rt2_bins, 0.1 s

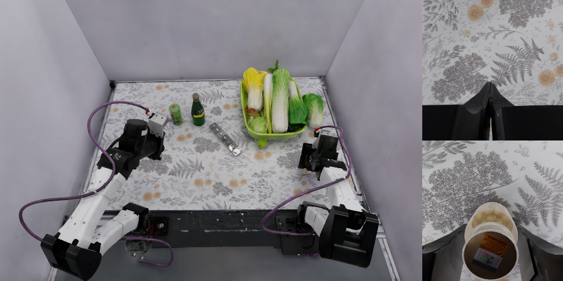R 234 -361 49, 61 -14 -78, -22 -97 0, 51. L 238 212 194, 69 -31 -66, -42 -91 0, 0. Camera -197 11 943, 52 3 -85, 0 -100 -3

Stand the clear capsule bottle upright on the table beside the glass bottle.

0 128 128 128 128 128 128 226 128 128 128 128 128 128 255
